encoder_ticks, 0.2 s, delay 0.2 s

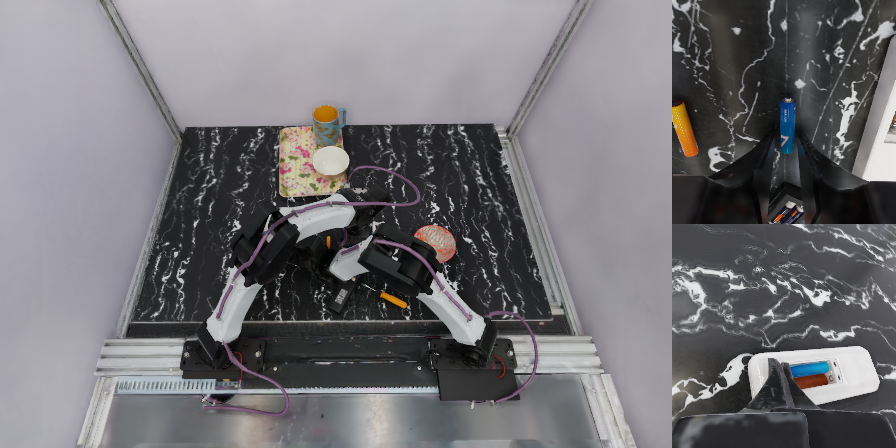R joints 61 136 74 50 -9 -27, 286 233 40, 33 92 -21, 88 -22 41, 0. L joints -49 128 96 -46 -14 -48, 308 -23 16, 33 1 -95, 0 -100 -1, 19. Camera -176 14 958, 50 1 -86, 0 -100 -1
2737,3599,2888,2619,1940,1744,0,1486,3500,3136,1524,1885,1507,19

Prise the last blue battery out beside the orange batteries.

2735,3612,2880,2586,1939,1738,0,1516,3454,3195,1395,1900,1535,28
